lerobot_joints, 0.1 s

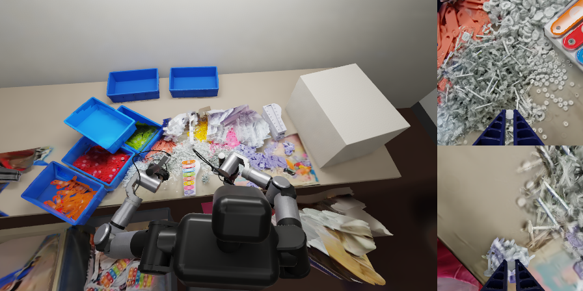R joints -66 -19 62 -68 -56 86 -99, 379 -47 24, 0 -1 -100, 93 -36 0, 10. L joints -3 54 -3 -116 40 65 93, 411 354 112, 57 -4 -82, -43 -87 -25, 10. Camera -49 38 1284, 48 0 -88, 4 -100 2
{"right_j1.pos": -66.0, "right_j2.pos": -19.1, "right_j3.pos": 62.3, "right_j4.pos": -67.8, "right_j5.pos": -56.3, "right_j6.pos": 85.7, "right_j7.pos": -98.9, "right_grip.pos": 9, "left_j1.pos": -2.8, "left_j2.pos": 54.1, "left_j3.pos": -3.4, "left_j4.pos": -115.7, "left_j5.pos": 39.6, "left_j6.pos": 65.2, "left_j7.pos": 93.4, "left_grip.pos": 9}

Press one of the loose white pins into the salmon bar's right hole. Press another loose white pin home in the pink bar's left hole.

{"right_j1.pos": -66.0, "right_j2.pos": -19.1, "right_j3.pos": 62.3, "right_j4.pos": -67.8, "right_j5.pos": -56.3, "right_j6.pos": 85.7, "right_j7.pos": -98.9, "right_grip.pos": 0, "left_j1.pos": 2.5, "left_j2.pos": 48.5, "left_j3.pos": -2.9, "left_j4.pos": -121.7, "left_j5.pos": 31.7, "left_j6.pos": 60.8, "left_j7.pos": 88.8, "left_grip.pos": 0}
